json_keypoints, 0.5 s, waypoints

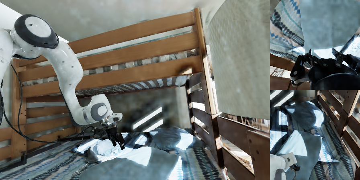R 433 365 239, 31 15 -94, -44 90 0, 87. Camera 377 -393 502, 24 97 10, 97 -23 -9
{"arm": {"points": [395.8, 346.8, 351.7, 456.2, 316.3, 239.0, 409.3, 412.8, 238.8]}}

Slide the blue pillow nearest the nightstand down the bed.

{"arm": {"points": [398.1, 349.1, 349.9, 458.7, 318.5, 237.4, 411.6, 414.8, 236.9]}}
